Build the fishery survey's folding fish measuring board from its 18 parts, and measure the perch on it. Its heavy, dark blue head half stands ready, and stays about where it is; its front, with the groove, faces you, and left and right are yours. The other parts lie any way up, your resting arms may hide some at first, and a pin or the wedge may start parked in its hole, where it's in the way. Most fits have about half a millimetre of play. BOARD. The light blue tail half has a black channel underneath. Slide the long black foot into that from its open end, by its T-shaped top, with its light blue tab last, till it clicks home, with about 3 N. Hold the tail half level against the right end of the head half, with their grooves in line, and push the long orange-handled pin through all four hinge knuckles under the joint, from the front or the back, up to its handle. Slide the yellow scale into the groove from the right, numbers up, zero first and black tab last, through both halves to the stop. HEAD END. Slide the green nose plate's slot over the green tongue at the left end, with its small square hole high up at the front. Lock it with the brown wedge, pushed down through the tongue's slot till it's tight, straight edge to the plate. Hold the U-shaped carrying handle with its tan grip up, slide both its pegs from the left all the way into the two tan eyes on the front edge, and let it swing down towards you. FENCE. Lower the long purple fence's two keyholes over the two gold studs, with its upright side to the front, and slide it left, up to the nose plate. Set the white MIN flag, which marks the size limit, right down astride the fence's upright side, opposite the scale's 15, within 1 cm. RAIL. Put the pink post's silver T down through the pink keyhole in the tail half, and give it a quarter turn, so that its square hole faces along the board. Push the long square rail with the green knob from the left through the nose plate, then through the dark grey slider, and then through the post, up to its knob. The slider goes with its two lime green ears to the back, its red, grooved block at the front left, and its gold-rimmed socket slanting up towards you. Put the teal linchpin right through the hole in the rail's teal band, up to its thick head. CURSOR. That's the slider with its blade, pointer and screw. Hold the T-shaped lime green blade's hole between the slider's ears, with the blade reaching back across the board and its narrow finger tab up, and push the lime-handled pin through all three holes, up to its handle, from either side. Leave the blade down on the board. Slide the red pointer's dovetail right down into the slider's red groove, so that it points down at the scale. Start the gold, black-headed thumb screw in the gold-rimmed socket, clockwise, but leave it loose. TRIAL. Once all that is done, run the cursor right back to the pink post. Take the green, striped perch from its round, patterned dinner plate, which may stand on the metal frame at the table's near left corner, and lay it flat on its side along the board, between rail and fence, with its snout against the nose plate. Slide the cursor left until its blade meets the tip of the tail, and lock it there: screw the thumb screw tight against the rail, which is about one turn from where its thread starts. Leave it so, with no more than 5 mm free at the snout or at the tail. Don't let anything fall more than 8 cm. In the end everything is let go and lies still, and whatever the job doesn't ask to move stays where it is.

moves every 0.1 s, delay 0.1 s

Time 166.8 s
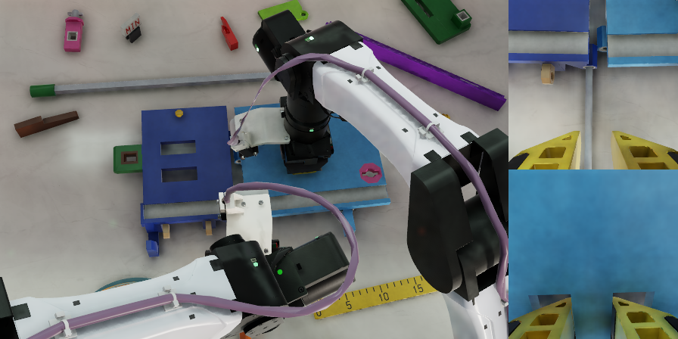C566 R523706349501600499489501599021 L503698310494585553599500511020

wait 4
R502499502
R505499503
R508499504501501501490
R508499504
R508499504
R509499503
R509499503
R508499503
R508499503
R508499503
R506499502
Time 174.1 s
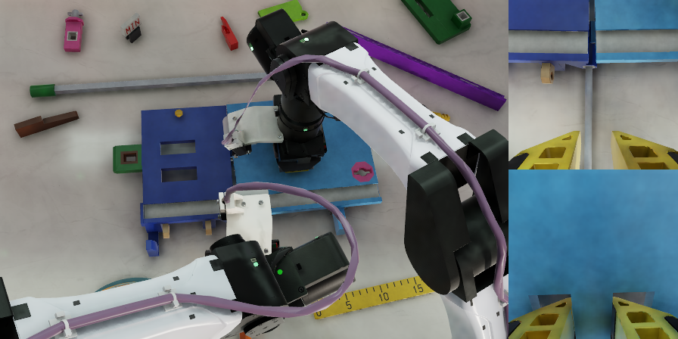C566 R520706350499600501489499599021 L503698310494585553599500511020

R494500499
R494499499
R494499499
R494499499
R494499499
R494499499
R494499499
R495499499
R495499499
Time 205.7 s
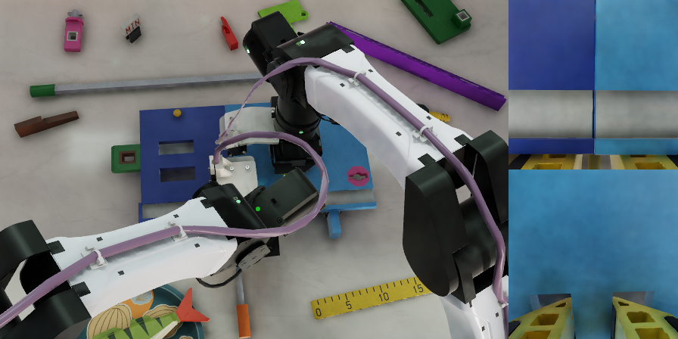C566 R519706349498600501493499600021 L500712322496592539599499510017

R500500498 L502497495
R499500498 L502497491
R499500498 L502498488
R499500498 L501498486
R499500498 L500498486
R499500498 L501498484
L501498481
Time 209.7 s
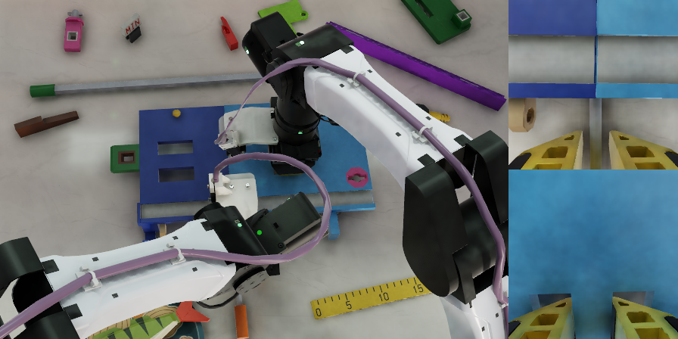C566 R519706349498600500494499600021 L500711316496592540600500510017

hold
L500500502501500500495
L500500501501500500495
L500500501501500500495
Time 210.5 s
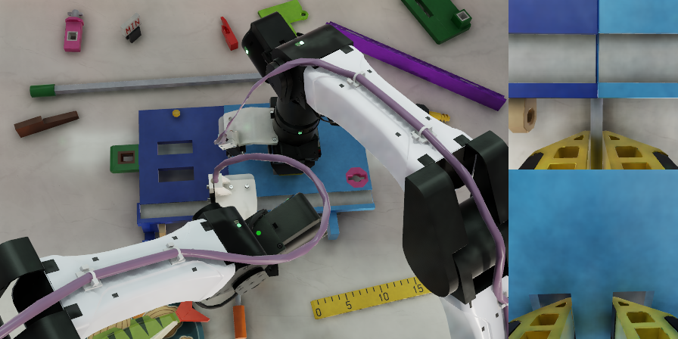C566 R519706349497600500494499600021 L500712316496592540600500509007

L501499501501499500495
L501499502501499500495
L501499502501499500509
L501499501
L501499502
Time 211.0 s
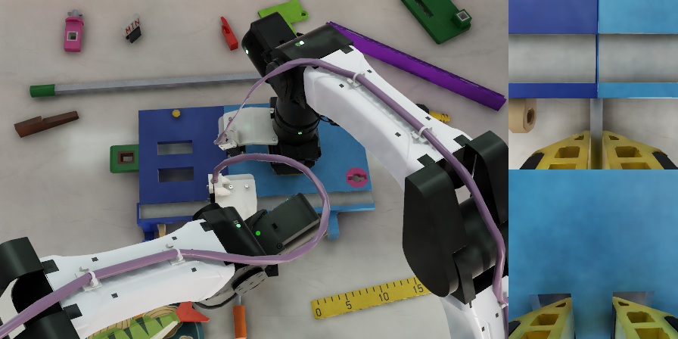C566 R518706349497600500494499600021 L500712316496592540600500509007

L501499501
L501499501
L501499501
L501499502
L501499502
L501499502
L501499502
L501499502
L500499502
L500499502
L500498505
L500498508499500500500
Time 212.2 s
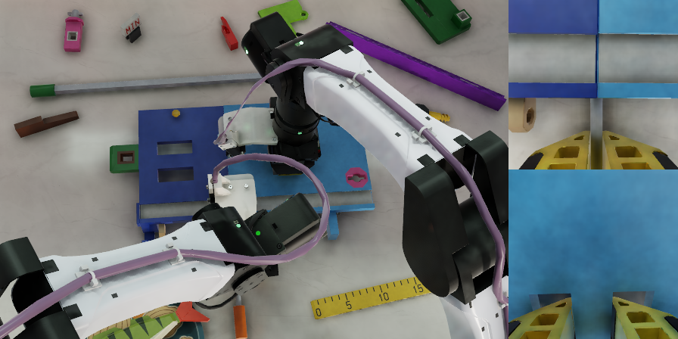C566 R518706349497600500493499600021 L500711316496592540600500510007

L500498511
L500499514
L500500515
L500500518
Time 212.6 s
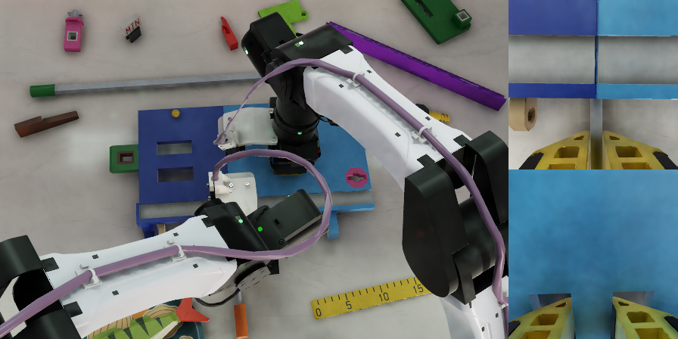C566 R518706349497600500493499600021 L500711316495593538599501510007

L499500521
L500500522503501499500
L500500522504500499500
L500500522504500499500
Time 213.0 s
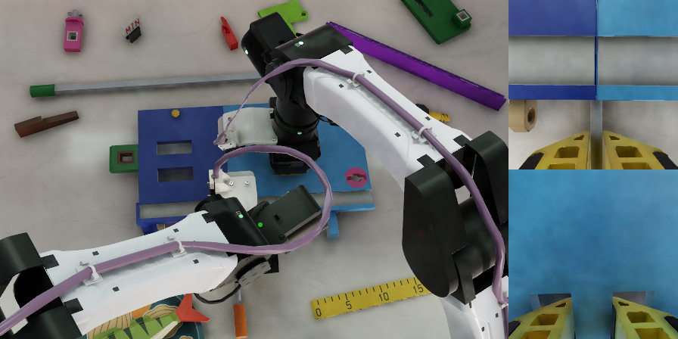C566 R518706349497600501493499600021 L499711316495593536600502510007

L500500522504500498500
L500500522505500498500
L500500521505500498500
L501500520505499498500
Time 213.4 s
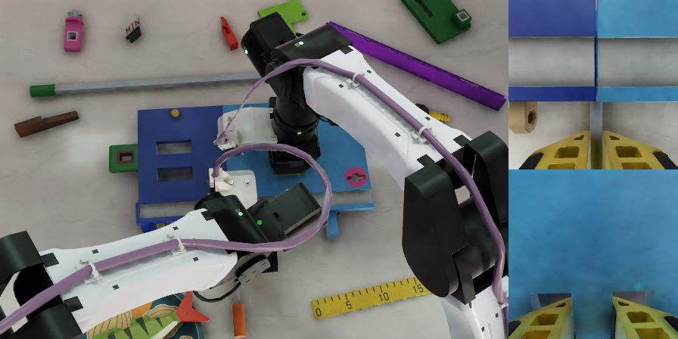C566 R518706349497600501493499600021 L499711316495594535600502509007

L501500520505499498500
L501500520505499498500
L501500520505499498500
L501500519505499498500
L502500519505499498500
L501500519506499498500
L502500519506499498500
L502499517505499498500
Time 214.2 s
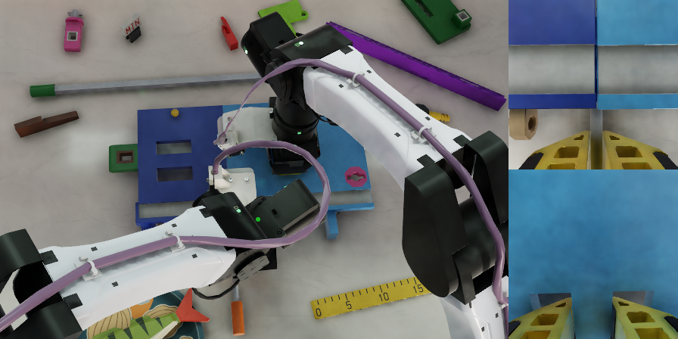C566 R518706349497600501493499600021 L499711318496593536600501509007

R502500500 L502499508503500499500
R503500500 L503499502
R502500500 L503500499
R502500500 L503499499
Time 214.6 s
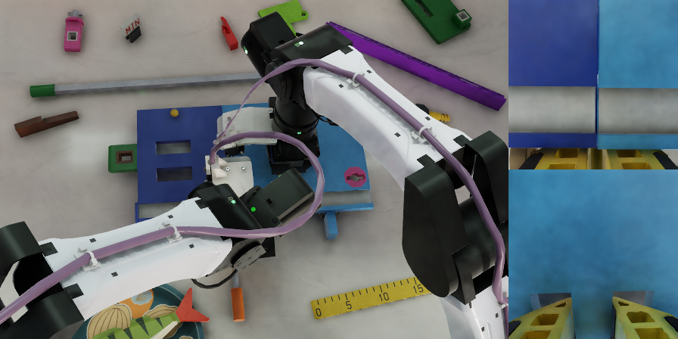C566 R518706349497600501493499600021 L499711322496592539599500510007

R502500500 L503499498
R502500500 L503500498
R502500500 L503499498
R502500500 L502500498
R502500500 L502500498
R502500500 L502500499
R502500500 L502500499
R502500500 L502500499
R502500500
R500500499
R498500498499499500490
R499500498
R499500498
R499500498
R498500498
R499500498
R499500498
R499500498
R499500498
R499500498
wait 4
R499500499500499500514
R499500499500500500506
hold
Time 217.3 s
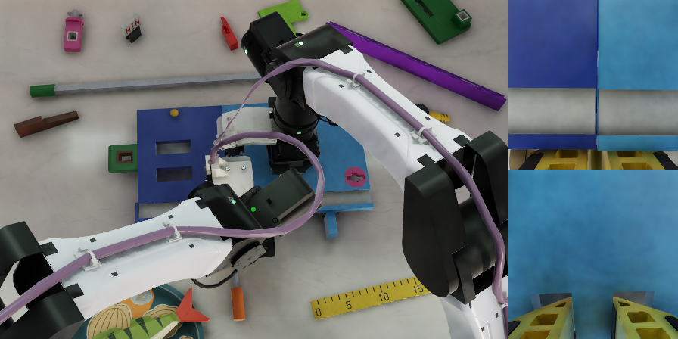C566 R517706348495600500491499600025 L499711322496592539600500510007

R509504501500503496500
R509504502500503496500
R509504502500504496500
R509504502500503496500
R509497502500503496500
R510491502500504496500
R511479502500503496500
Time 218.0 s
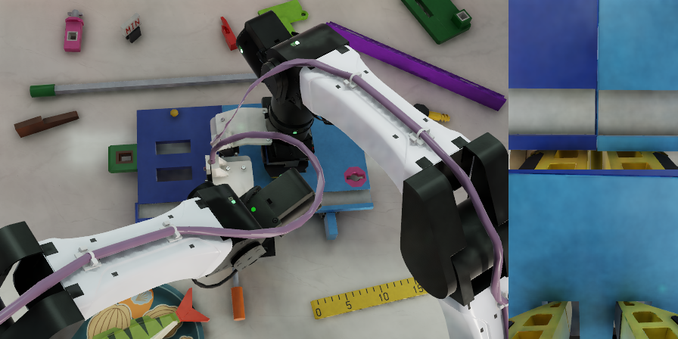C566 R515705348493600500490500599027 L499711322496592539599500510007

R512470502500503496500
R513464503501503496500
R515461506502504496500
R523469506505512498500 L499500499
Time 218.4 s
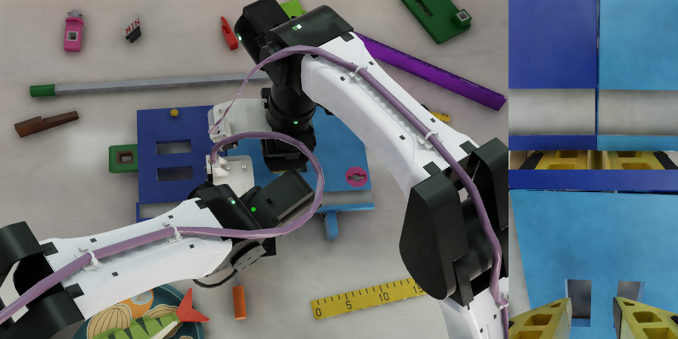C566 R515696346493600497489503599027 L499711323496592540599500510007

R531477504507519499500
R539483502509526501500
R538479509513529503500
R536476520518532506500
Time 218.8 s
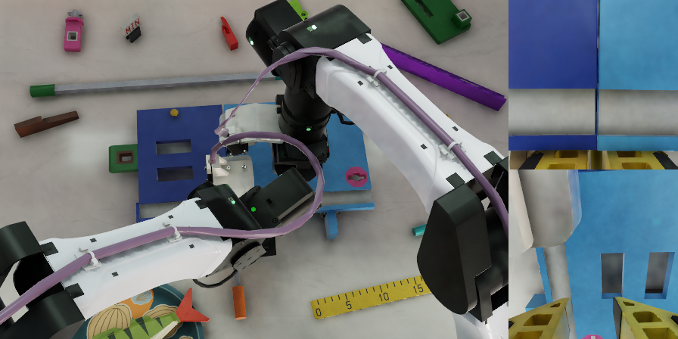C566 R520692339494600493499507600027 L499711323496592540599500510007

R534477524519533507500 L499500498
R533479523519533507500 L499500498
R533480522518533507500
R533480522519533507500
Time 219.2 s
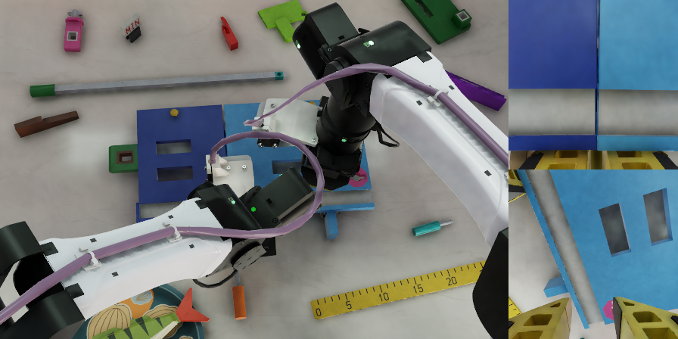C566 R529687336488599501524502597027 L499711323496592540599500510007

R533479522519533507500
R534478522518533507500
R534478522518533508500
R535478522518533508500
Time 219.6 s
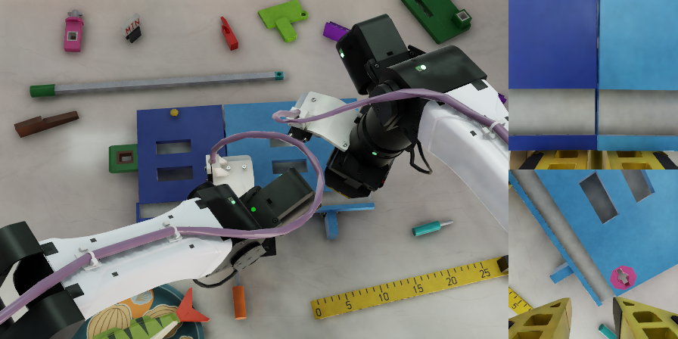C566 R536683333484598510548499588027 L499711323496592540599500510007

R536479520518533508500
R536478520518533508500
R536477520518533508500
R529481523517526505500
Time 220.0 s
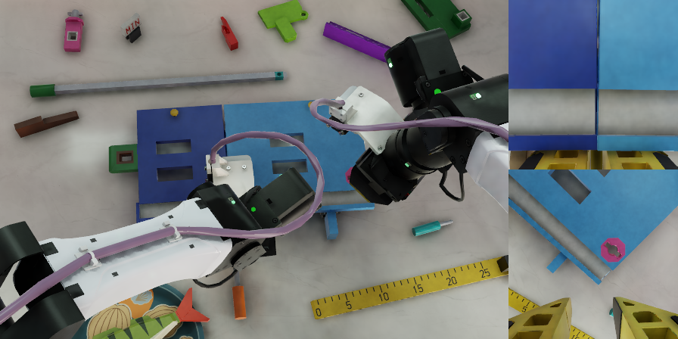C566 R544680331480596520569499573027 L499711323496592540599500510007

R528481523516524505500
R527483523516523505500
R529483521515524505500
R525483522515520503500
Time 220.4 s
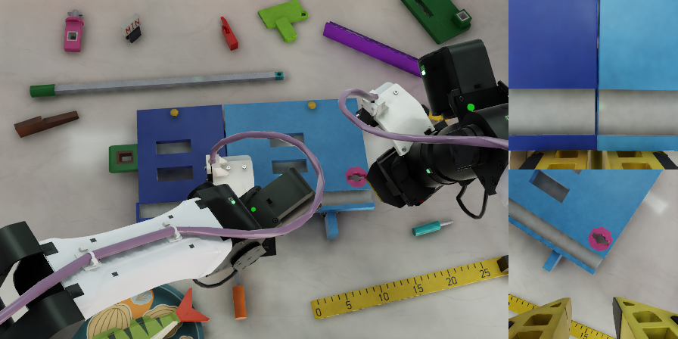C566 R549677330479594526580501560027 L499711323496592540599500510007

R523483523515518502500
R523485523515517502500
R525486522514517502500
R525484522515517502500
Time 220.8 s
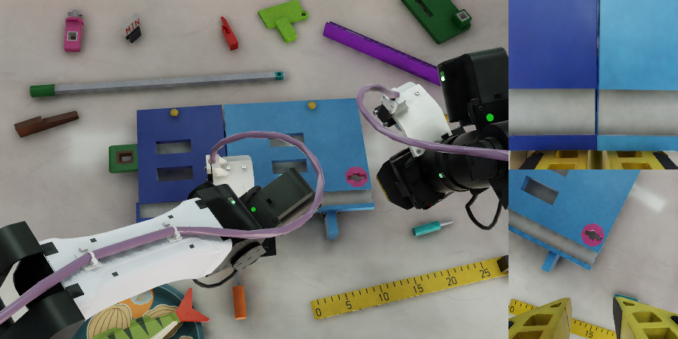C566 R552676329478593530586504551027 L499711323496592540599500510007

R524483522515516502500
R524484522515516501500
R522485523514514500500
R519487523514512499500
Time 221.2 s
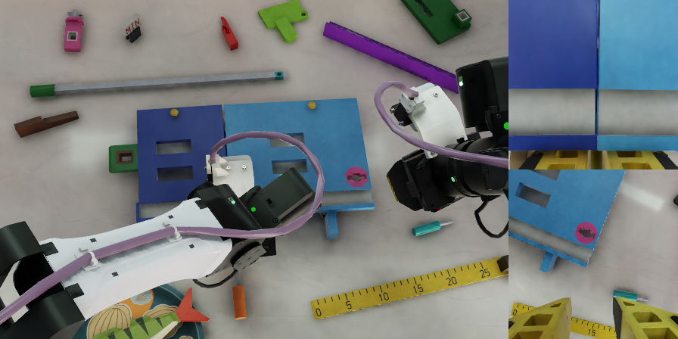C566 R554674328477591534589506545027 L499711323496592540599500510007

R518488524513511499500
R518488523513510498500
R518487524513510498500
R518487524513510498500
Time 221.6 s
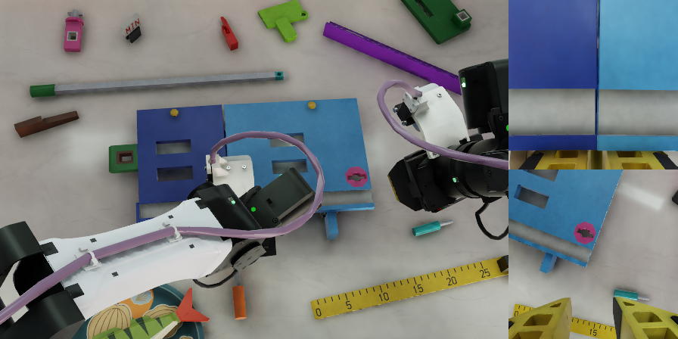C566 R555674328477591534590506543027 L499711323496592540599500510007

R516488522512509498500
R511490519511506497500
R507493516508504497500
R504495512506502498500
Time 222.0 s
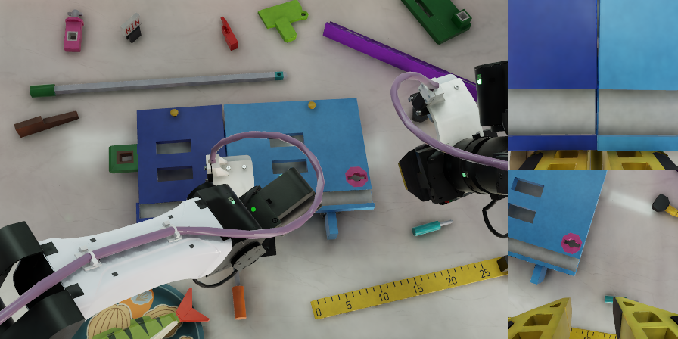C566 R558672331480588542593504537027 L499711323496592540599500510007

R502497508504501499500
R501498505
hold
hold
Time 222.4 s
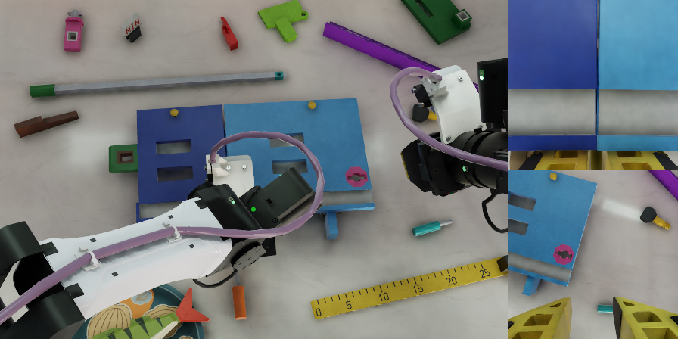C566 R558671334482587547593501536027 L499711323496592540599500510007

hold
hold
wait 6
L500500500500500500514
L500500500500500500513
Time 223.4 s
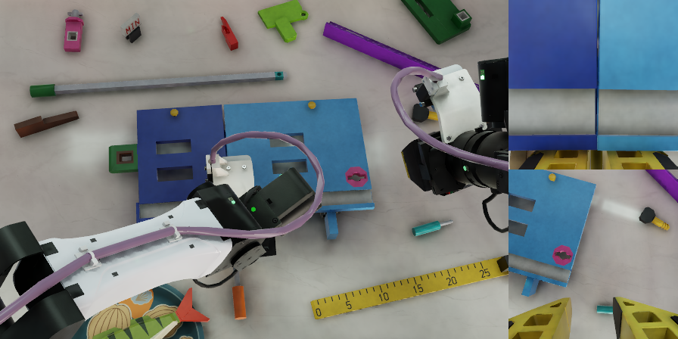C566 R559671334482586547593501536027 L499711323496592540599500510010

L500500500500500500508
L498501500
L498501500
L498501500
L498501490495500501510
L499502482490501500510
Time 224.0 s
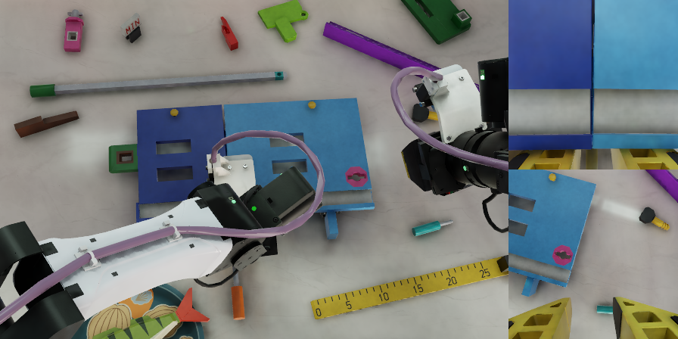C566 R559671334482586547593501536027 L500711323498592539599498510022

L496502482490500501505
L493504477487500502500
L494504475486500502500
L494505475485500502500
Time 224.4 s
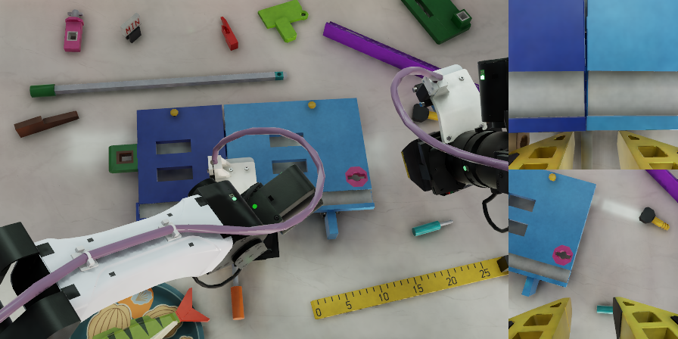C566 R559671334482586547593501536027 L500710320499594533600497509029

L495504476486500502500
L497504481489500501500
L497504483490500501500
L497504483490500501500
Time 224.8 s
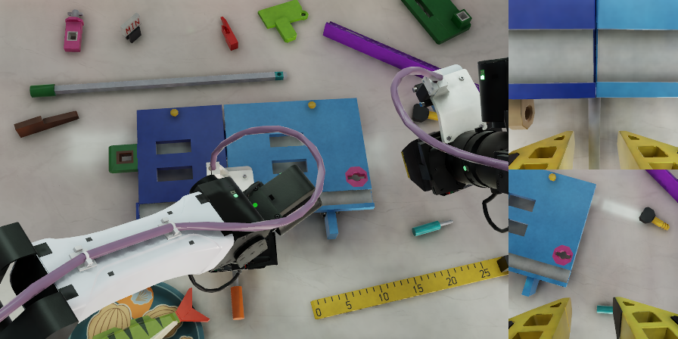C566 R559671334482586547593501536027 L500711315499597524600499509029

L498503483490500501500
L498503483490500500500
L498504486491500500500
L497504488493499501500
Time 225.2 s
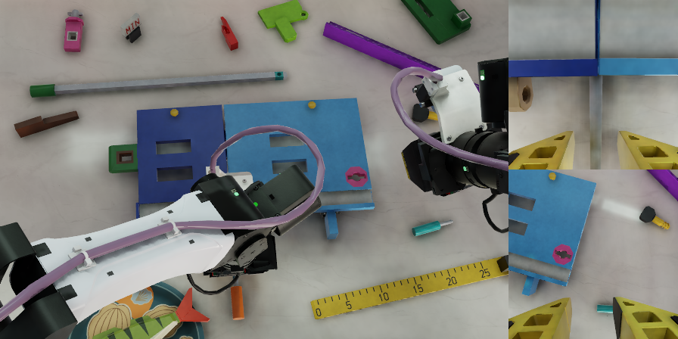C566 R559671334482587546593501536027 L500711312500598517600499509029

L497504491494499501500
L498504493496499501500
L498503494496499501500
L498503494496500501500
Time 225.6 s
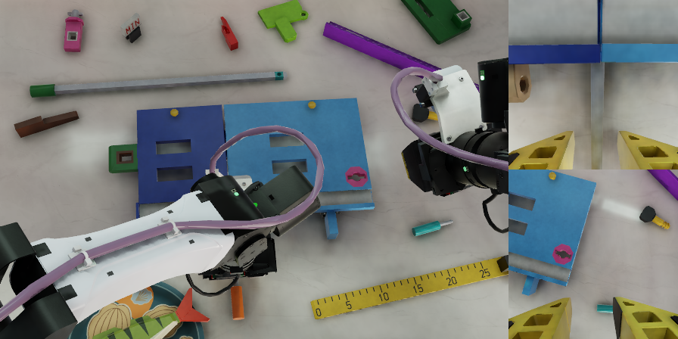C566 R559671334482587546593501536027 L500711311500599515600498509029

L498503495497500501500
L498504496
L498504497
L498503499
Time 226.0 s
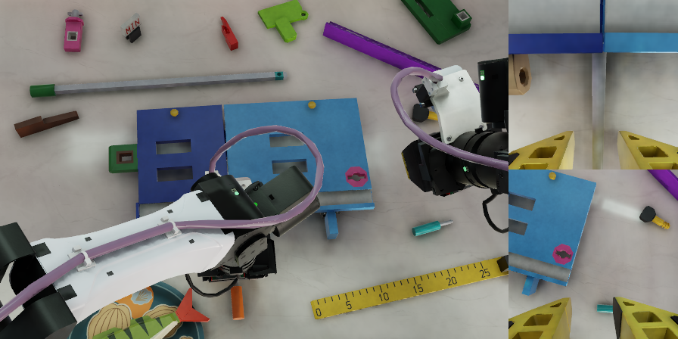C566 R559671334482587546593501536027 L500711310500599513600499509029

L498503499
L499503499
L499503499
L499503500
L499503500
L499503500
L499503499
L499503500
L499503500
L499503500
L501503497499499501500
L503504495
L503504496
L503502496
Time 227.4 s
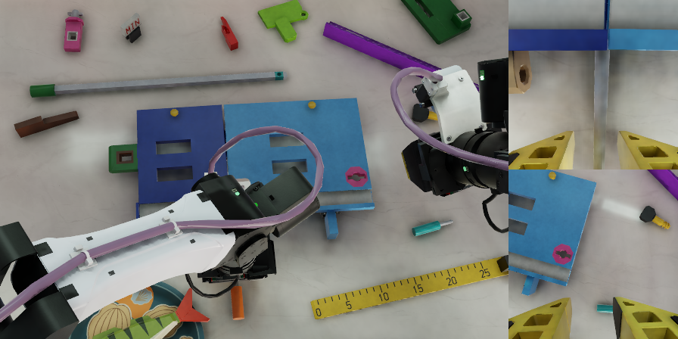C566 R559671334482587546593501536027 L499711309500599512599499510029

L504500496
L504500497
L504500497
L504500497
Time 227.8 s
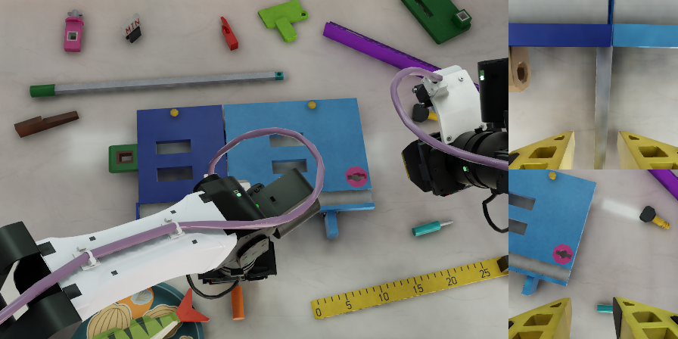C566 R559671334482587546593501536027 L499712309499599512599500511029

L503499498
L502499499
hold
hold
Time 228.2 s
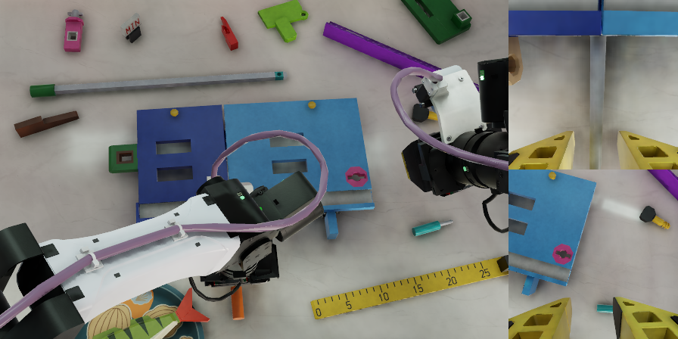C566 R559671334482587546593501536027 L500712308499599512599500510029

L501500501500500500495
L501499501500500500495
L500500500500500500495
L499500500500500500495
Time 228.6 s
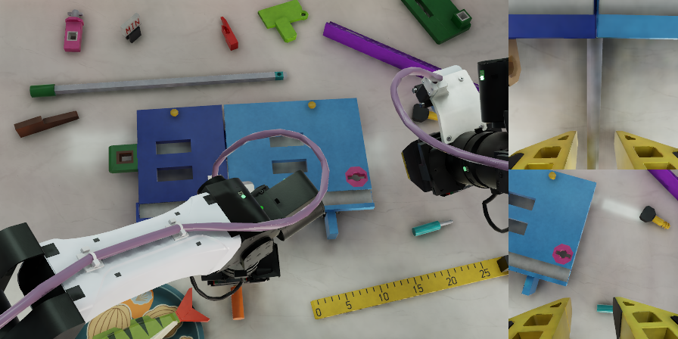C566 R559671334482587546593501536027 L501711309499599512599500510024

L499501499500500500495
L499501499500500500495
L499500500500500500495
L499500499500500500495
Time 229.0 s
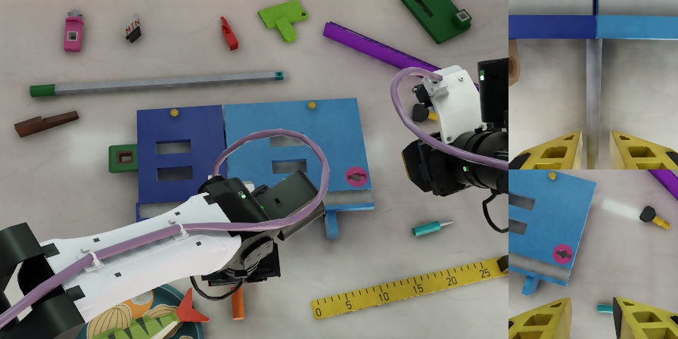C566 R559671334482587546593501536027 L501711309499599512599500510017

L499501499500500500495
L499501499500500500495
L499501499500500500495
L499501500500500500495
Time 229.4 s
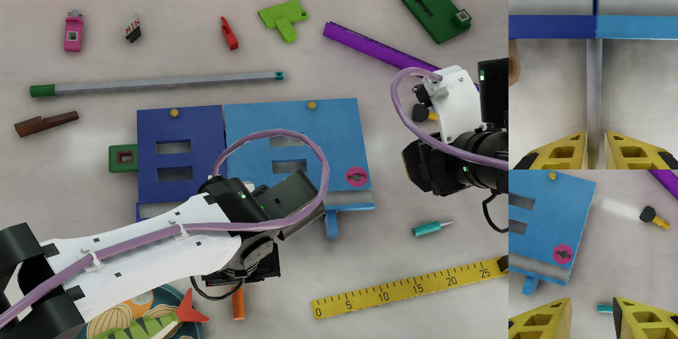C566 R559671334482587546593501536027 L501711309499599512599500510010

L499501499500500500495
L500500500500500500495
L500500500500500500495
L500500500500500500495
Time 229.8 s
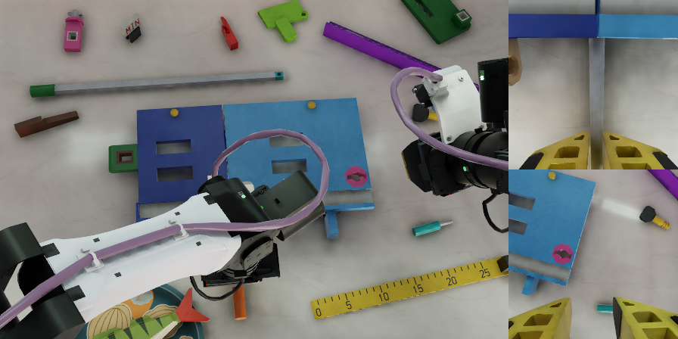C566 R559671334482587546593501536027 L500711308499599512599500510007

L500500500500500500509
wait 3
L499500503
L499500506501499500500
L498500508
L498500511
L498500513
L499500511
L499500511
L499500511
L499500511
L499500511
L500500510
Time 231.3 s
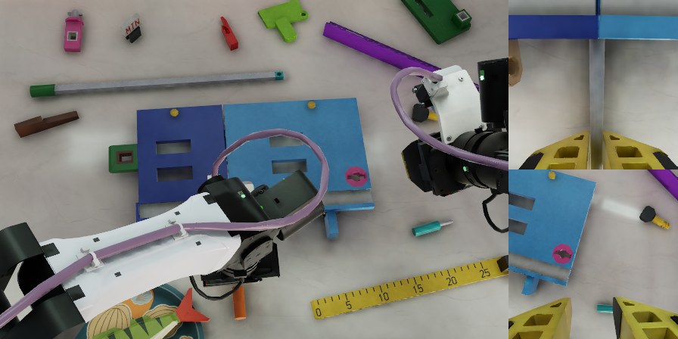C566 R559671334482587546593501536027 L500711309499599511599500510007

L500500509
L500500507
L500500506
L500499504
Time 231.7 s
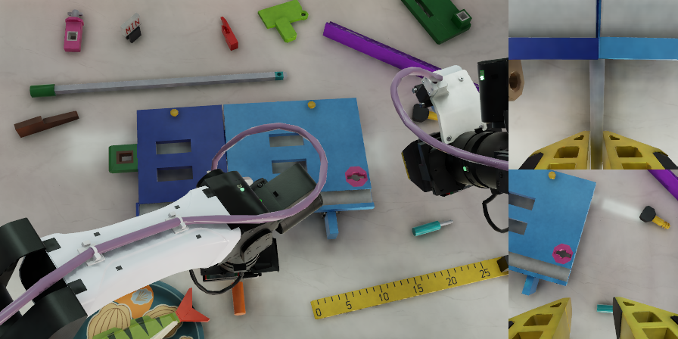C566 R559671334482587546593501536027 L500712310499599511599500510007

L500499503
L500499502
L500499502
L500499502
hold
L499500505
L499500509
L498500513
L498500516
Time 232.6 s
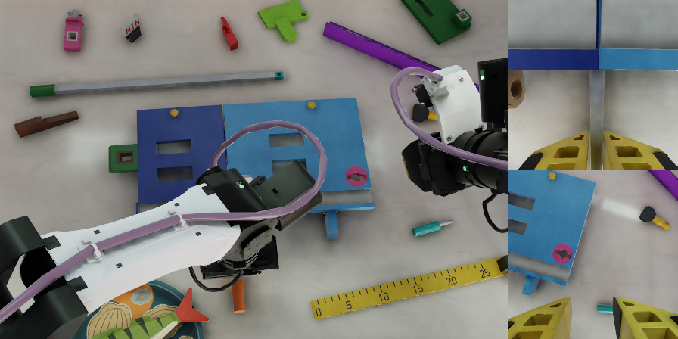C566 R559671334482587546593501536027 L500712311499599511599500510007

L498500514
L498500514
L498500514
L498499514
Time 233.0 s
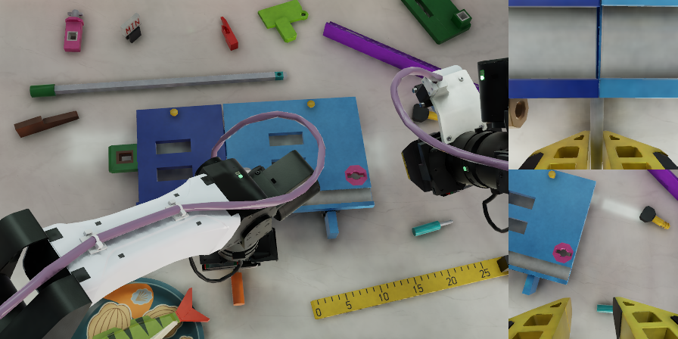C566 R559671334482587546593501536027 L500712314499599510599500510007

L498499515
L498499515
L498500515
L498500512
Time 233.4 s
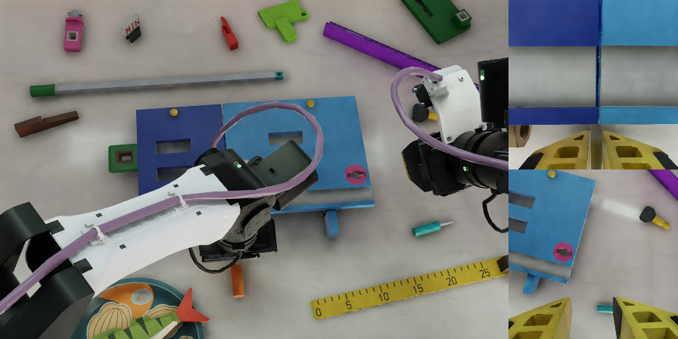C566 R559671334482587546593501536027 L500712316499599510599500510007

L499500509
L499500507
L499500507
L499500506
L499500506
L499500506
L499500505
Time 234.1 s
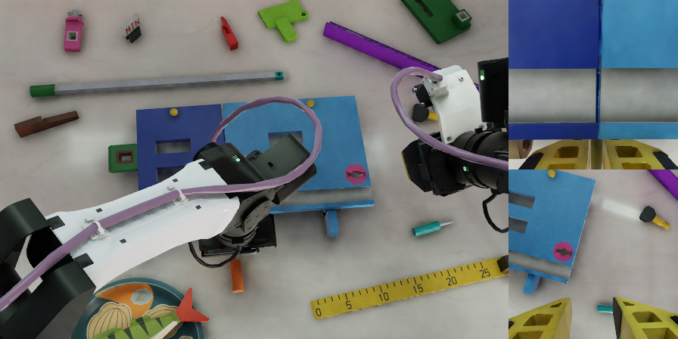C566 R559671334482587546593501536027 L499712318499599510599500510007

L499500504
L499500503
L499500503
L499500502
L499500502
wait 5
L500500501501499500514
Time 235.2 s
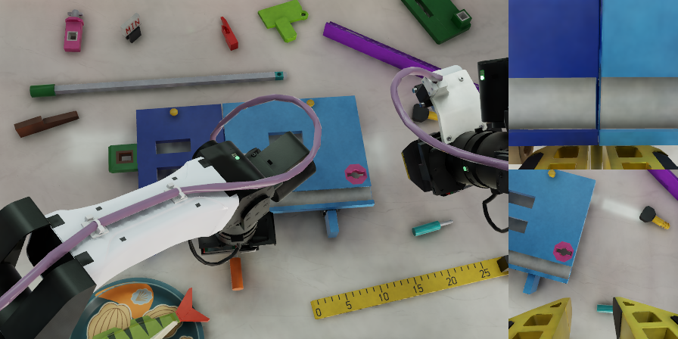C566 R559671334482587546593501536027 L499712318499599511599500510007

L500500501501499500506
L501500495
L499501492497500501500
L500501492497500500500
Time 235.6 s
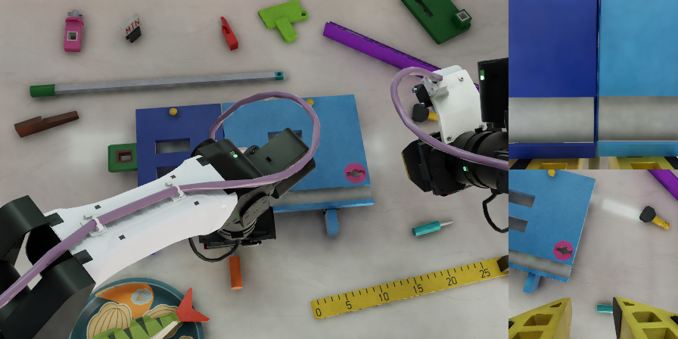C566 R559671334482587546593501536027 L499712321499599514599499511014

L500501492
L500501493
L502493490
L503485486
L504482474496501499500
L505480464496501499500
L504480463495501499500
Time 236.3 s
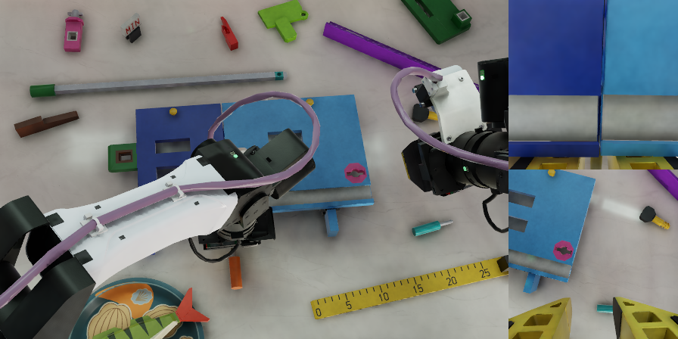C566 R559671334482587546593501536027 L499711320498599514599500512014

L505483460495502498523
L505487464495502497523
L503491466495501497512
L505491470496502496500
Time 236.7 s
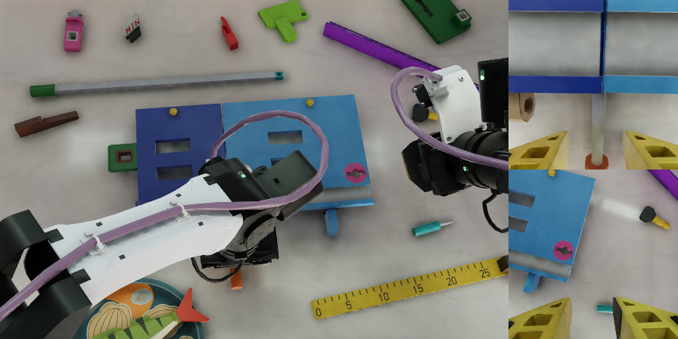C566 R559671334482587546593501536027 L499711313496599512599503512036

L508489474496502495500
L510489478497502494500
L512490482498502493500
L512492482498502493500
